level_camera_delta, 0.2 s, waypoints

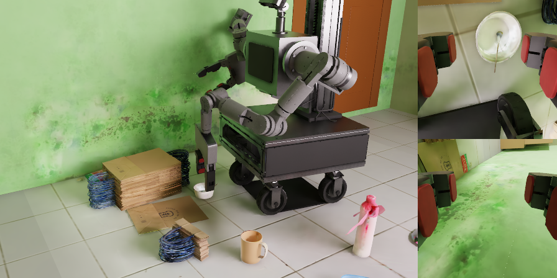R -28 521 2314, -88 38 -29, -37 -92 -11, 106. L -18 882 1849, -2 94 33, -28 -33 90, 106. Camera 994, 0 34 94, 100 0 0

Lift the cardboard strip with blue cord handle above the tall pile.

L495503470498485495500
